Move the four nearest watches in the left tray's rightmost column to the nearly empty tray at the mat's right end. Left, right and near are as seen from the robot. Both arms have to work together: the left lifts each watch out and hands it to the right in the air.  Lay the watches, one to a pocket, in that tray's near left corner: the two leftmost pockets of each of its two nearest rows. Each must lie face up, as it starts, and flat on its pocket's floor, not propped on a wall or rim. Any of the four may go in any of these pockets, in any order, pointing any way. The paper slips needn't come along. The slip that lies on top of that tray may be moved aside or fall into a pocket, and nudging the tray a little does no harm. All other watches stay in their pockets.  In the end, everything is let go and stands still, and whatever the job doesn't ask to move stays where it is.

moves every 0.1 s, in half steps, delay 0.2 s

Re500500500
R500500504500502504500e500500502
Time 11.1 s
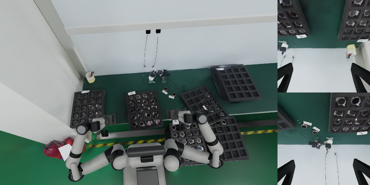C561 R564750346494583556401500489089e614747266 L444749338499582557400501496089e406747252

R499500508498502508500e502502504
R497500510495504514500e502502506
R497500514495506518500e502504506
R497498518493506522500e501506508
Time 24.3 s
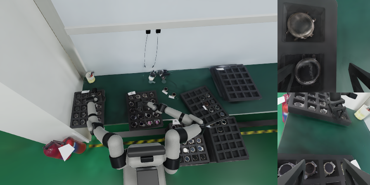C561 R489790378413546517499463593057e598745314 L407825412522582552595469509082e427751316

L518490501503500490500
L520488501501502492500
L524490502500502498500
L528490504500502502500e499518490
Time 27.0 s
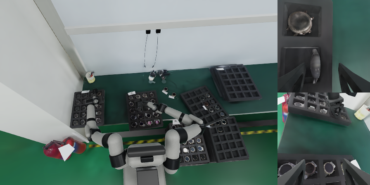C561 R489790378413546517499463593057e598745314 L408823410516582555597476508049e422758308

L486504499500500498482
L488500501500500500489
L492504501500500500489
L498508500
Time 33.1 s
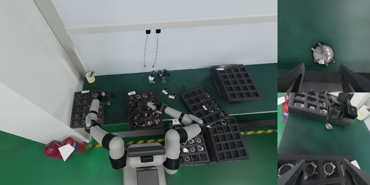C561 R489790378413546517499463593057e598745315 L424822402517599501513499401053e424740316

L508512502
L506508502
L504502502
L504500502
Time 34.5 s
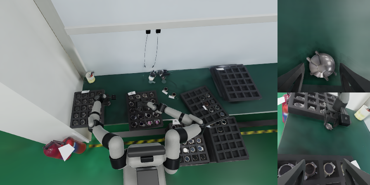C561 R489790378413546517499463593057e598745315 L424832402517599502512499401053e427745318

L504508500500500500487
L504504500500500500487
L504502500500500500493
hold
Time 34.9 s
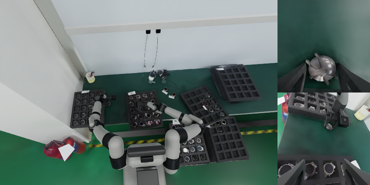C561 R489790378413546517499463593057e598745315 L425833402517598502512500401044e428746318

hold
hold
L502500500500500500488
L502500500500500500488
L498500500500500500490
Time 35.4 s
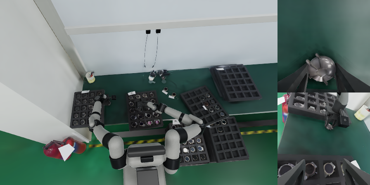C561 R489790378413546517499463593057e598745315 L425833402517598502512500401039e428746318

L498500500500500500490
L502500500500500500491
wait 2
L498492500
L498484500
L500464502
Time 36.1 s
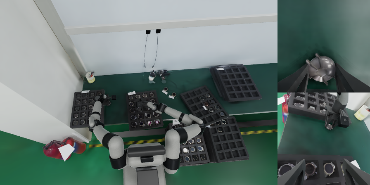C561 R489790378413546517499463593057e598745315 L425833402517598502512500401039e428746318

L492448498
L488430501
L488426503
L492428496
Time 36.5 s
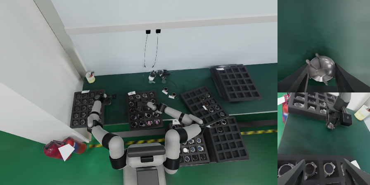C561 R489790378413546517499463593057e598745315 L426827402518598502512500401039e426743316

L499428490
R504500498492500503500 L507430482502500492490
R508498499482502507500 L511434479507498482490
R514498499471502510500 L512448471508498474490
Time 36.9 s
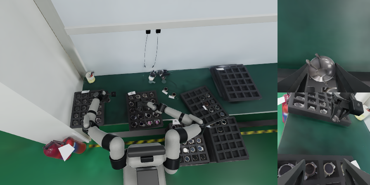C561 R489790378413545517499463593057e598745314 L428814402520598503512501401039e421736313

R520498501467502510500 L514456469508498470490
R520500499465502512500 L522464465510498467490
R518500495463502512500 L526466464512498465490
R520500497463504512500 L526468464512498465490
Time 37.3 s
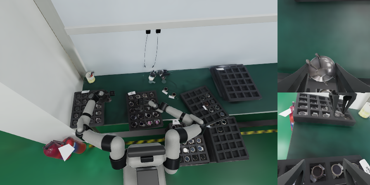C561 R490789377410541510502482598057e599745314 L434803397539592509513504401039e414731304

R520498497465504512500 L526470464510498467490
R520498497465502512500 L532474464510500467490
R518498495465502512500 L536474464512500465490
R518496495465502514500 L536478462512500465490
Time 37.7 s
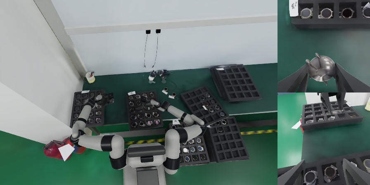C561 R493789375406535502505508600057e600745313 L442797390561578517516509402039e408729296

R516494493463502514500 L535480460510498467490
R513496491463502512500 L539482460510498467490
R509492489465502514500 L541484460510500465490
R503492488465502514500 L541490458508500464490
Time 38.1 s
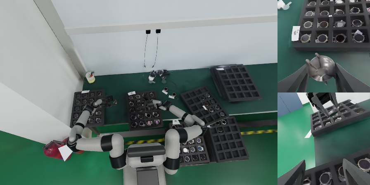C561 R495788374404527496505530595057e600745312 L449792385576560523519513403039e406728290

R499496490465504514500 L543492461508500464490
R493494492465504514500 L544490463510500465490
R489494491465502514500 L546490463510500465490
R486492493465502516500 L548492463510500465490
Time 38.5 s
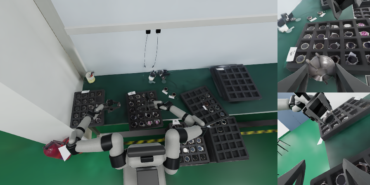C561 R496787371402516493504557582057e600747312 L460788377590534528523517404039e404732286

R484492495465502516500 L548490465510500463490
R486492495465502516500 L554490469510500463490
R486492497469502516500 L556492471510502463490
R492494499481502511500 L539494480505502476490
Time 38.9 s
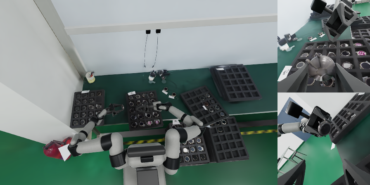C561 R493787369400506492499576565057e599749313 L469786371595509530528518406039e404738284

R492496499479502509500 L531496488505500480490
R490494501475502510500 L528490494507500480490
R490496501479502511500 L531494492505500480490
R492500501481504509500 L524496498503500490490
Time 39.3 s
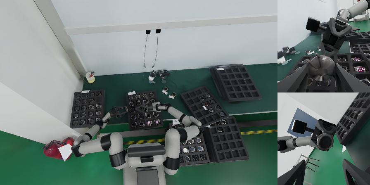C561 R491786368400497493494586551057e597752313 L477786367595491530531517406039e406746284

R494500502482504507500 L516496503
R494500500484502505500 L516496501
R496500502490502503500 L512496501502502498490
R494500502494502504500 L508496501
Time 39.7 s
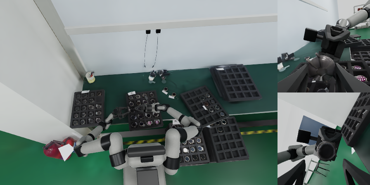C561 R490785367401491495490591540057e596754314 L481786367594484530533516407039e408751285

R490502499 L506496498
R488502497 L502496498
R488500497
R492500498
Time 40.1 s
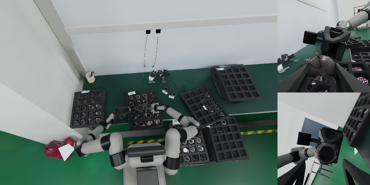C561 R488785367401490496489592537057e595755314 L482785367594483530533516407039e408752285

R496498500
hold
hold
hold
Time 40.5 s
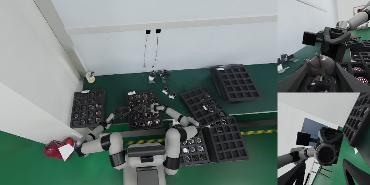C561 R487786367401490496489593536057e595756314 L482785367594483530532516407039e408752285

R484502497
R474506494500500504500
R470506492
R478506495
R490506499
R492504501
